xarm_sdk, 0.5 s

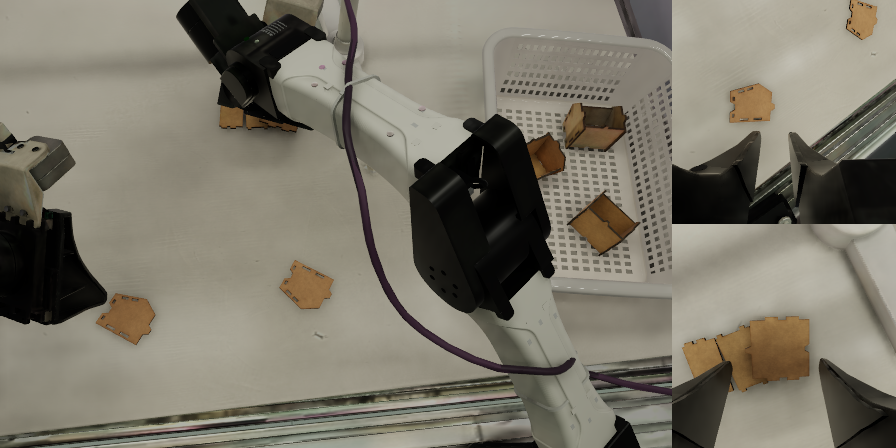R 464 12 38, 61 -18 -77, -28 -96 0, 73. L 187 200 117, 37 -52 -77, -34 -85 41, 23. Camera 21 5 719, 37 -9 -93, -2 -100 9
right.set_servo_cartesian([464.3, 11.6, 37.8, 179.7, -39.4, -15.9])
right.set_gripper_position(717)
left.set_servo_cartesian([187.4, 200.1, 116.9, 152.0, -29.3, -7.2])
left.set_gripper_position(225)

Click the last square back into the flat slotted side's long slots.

right.set_servo_cartesian([462.2, 9.5, 40.6, 179.2, -39.3, -15.8])
right.set_gripper_position(721)
left.set_servo_cartesian([187.1, 200.2, 116.9, 152.0, -29.2, -7.3])
left.set_gripper_position(219)
